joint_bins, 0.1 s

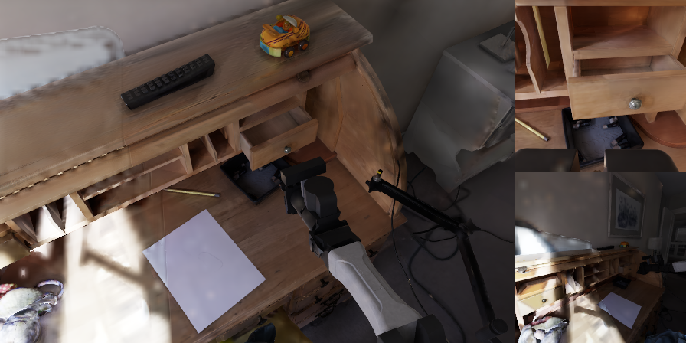R joints -12 112 88 5 -3 -2, 573 -113 213, 94 -15 -32, -15 -99 2, 0. Camera 166 216 1025, 49 -29 -82, -51 -86 0

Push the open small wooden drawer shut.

128 133 134 129 129 128 0
